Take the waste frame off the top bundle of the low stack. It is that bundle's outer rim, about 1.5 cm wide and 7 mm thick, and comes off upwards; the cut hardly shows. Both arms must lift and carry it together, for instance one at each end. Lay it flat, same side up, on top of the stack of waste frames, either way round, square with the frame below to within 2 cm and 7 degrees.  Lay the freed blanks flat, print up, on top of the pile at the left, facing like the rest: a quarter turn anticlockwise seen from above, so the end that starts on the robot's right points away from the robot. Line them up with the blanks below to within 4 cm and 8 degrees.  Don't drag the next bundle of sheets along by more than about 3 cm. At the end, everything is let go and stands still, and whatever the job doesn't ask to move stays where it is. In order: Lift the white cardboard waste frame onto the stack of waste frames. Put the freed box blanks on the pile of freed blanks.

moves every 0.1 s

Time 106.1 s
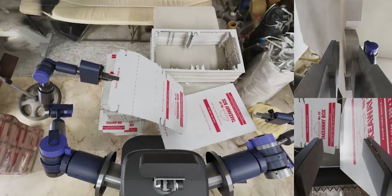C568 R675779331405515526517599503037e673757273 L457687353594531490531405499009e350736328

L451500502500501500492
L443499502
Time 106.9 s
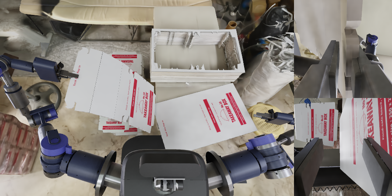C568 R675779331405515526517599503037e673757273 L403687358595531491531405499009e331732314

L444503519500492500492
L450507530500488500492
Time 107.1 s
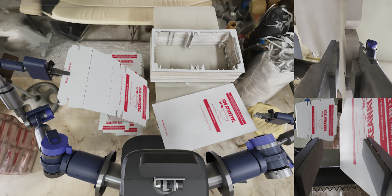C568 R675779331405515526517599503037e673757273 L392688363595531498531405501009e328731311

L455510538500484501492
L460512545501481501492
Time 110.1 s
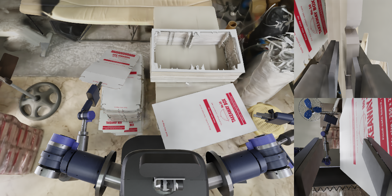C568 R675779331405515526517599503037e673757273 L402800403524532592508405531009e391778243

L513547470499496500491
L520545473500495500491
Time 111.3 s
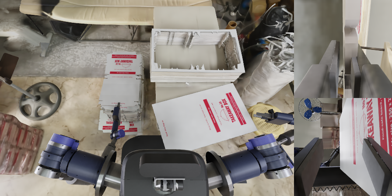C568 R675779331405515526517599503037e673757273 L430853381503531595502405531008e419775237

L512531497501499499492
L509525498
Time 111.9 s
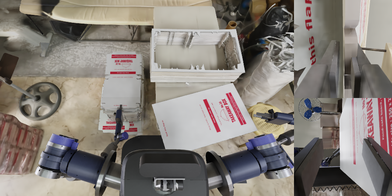C568 R675779331405515526517599503037e673757273 L432864381501528596501404528008e414778247

L502505499500500499492
L502503499
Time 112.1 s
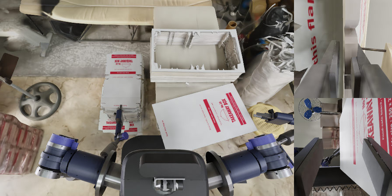C568 R675779331405515526517599503037e673757273 L432864381501527596501404527008e413778248

L503502500
L503502499
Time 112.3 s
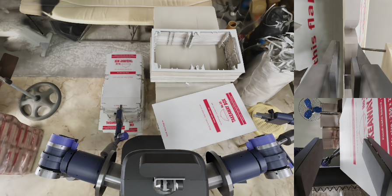C568 R675779331405515526517599503037e673757273 L432864381501527596501404527008e413778248

L502503499
L502503499
L502501500
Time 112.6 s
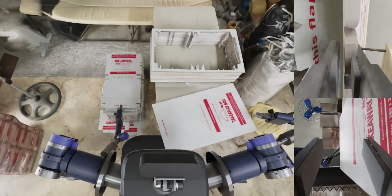C568 R675779331405515526517599503037e673757273 L432864381501527596501404527008e413778248

hold
hold
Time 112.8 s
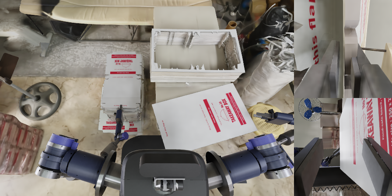C568 R675779331405515526517599503037e673757273 L432864381501527596501404527008e412778248

L500501499500501500516
L501501499500501500516
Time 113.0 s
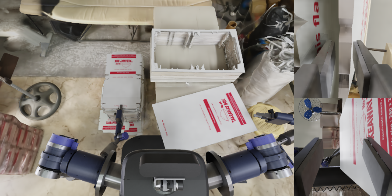C568 R675779331405515526517599503037e673757273 L433865381502528596500404528020e412778248

L501499499500500501507
L500498499
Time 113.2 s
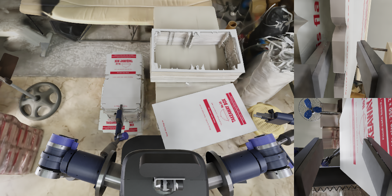C568 R675779331405515526517599503037e673757273 L433865381502528596500404528023e412778248

L500498493e491500494
L499497487e488499489
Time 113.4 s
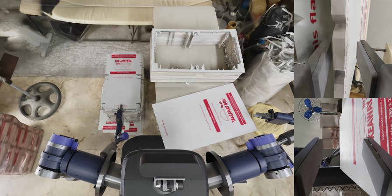C568 R675779331405515526517599503037e673757273 L433864379502528596500404528023e411778247

L499496477
L499495471
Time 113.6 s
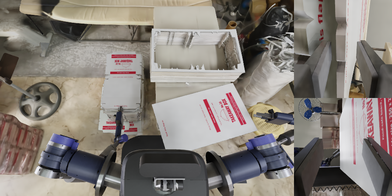C568 R675779331405515526517599503037e673757273 L432863374502528596500404528024e410777242

L499486471
L500476474
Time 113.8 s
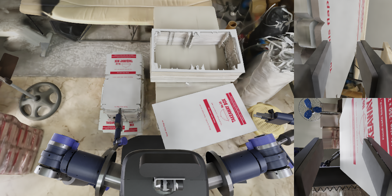C568 R675779331405515526517599503037e673757273 L432859369502527596500404527024e409775235

L500471478500501500516e493488463
L500469482500501500516e492488466
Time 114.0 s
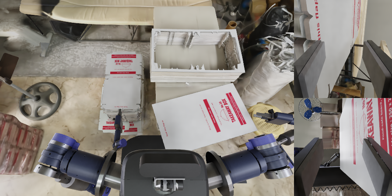C568 R675779331405515526517599503037e673757273 L433852365502527596500404527038e409773227

L499480488
L499490492
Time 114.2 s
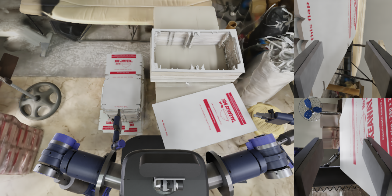C568 R675779331405515526517599503037e673757273 L432848363502527596500404527040e408771223

L501496497
Le494501501
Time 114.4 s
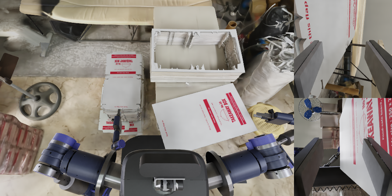C568 R675779331405515526517599503037e673757273 L432848363502527596500404527040e408771222

Le493501502
hold
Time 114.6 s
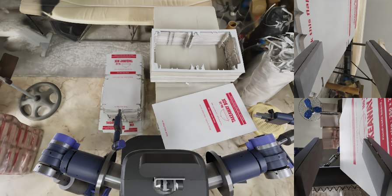C568 R675779331405515526517599503037e673757273 L433848363503527596499404527040e407771222

hold
hold
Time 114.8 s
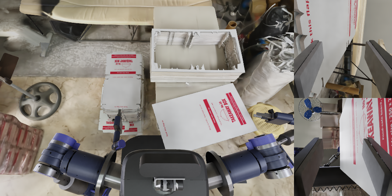C568 R675779331405515526517599503037e673757273 L433848363503527596500404527040e407771222

hold
hold
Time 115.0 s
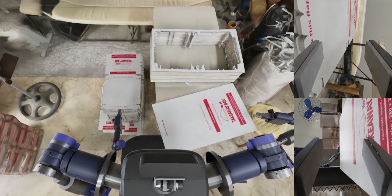C568 R675779331405515526517599503037e673757273 L433848363503527596500404527040e407771222

hold
hold
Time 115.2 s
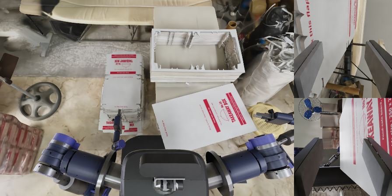C568 R675779331405515526517599503037e673757273 L433848363503527596500404527040e407771222

hold
hold
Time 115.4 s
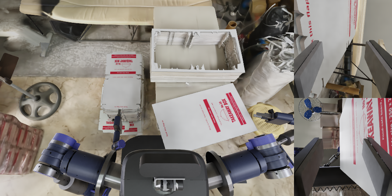C568 R675779331405515526517599503037e673757273 L433848363503527596500404527040e407771222

hold
hold
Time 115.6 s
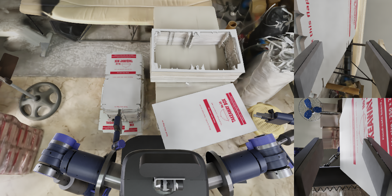C568 R675779331405515526517599503037e673757273 L433848363503527596500404527040e407771222

hold
hold
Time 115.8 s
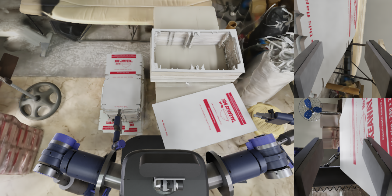C568 R675779331405515526517599503037e673757273 L433848363503527596500404527040e407771222

done
